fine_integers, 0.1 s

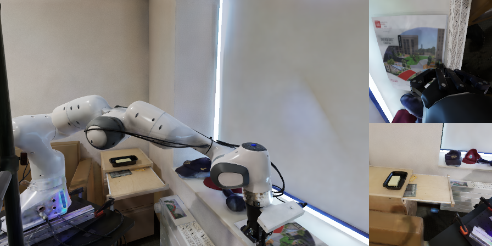R 226 -796 69, 14 -12 -98, -71 68 -18, 9. Camera -380 -806 543, 88 45 -13, 45 -89 2
22575,-79554,6861,-11917,28073,-2513,931

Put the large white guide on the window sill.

22356,-80012,6666,-12108,28039,-2758,0
